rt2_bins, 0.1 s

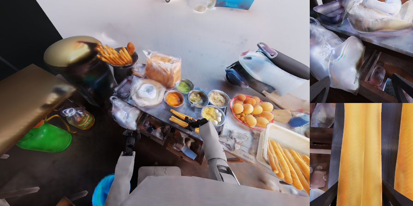R 513 -246 29, 23 47 -85, 89 -45 0, 53. L 447 243 116, 94 0 -34, 0 -100 0, 89. Base. Camera 161 60 994, 53 0 -85, 0 -100 0

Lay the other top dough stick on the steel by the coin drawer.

0 128 129 126 128 128 128 111 128 128 128 128 128 128 3 128 128 128
